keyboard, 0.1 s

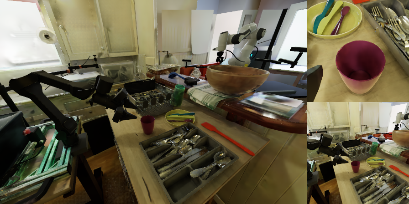R -104 290 473, 85 52 9, 10 1 -100, 86. Camera 430, -2 45 89, 100 4 0

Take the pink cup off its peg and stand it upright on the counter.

esc
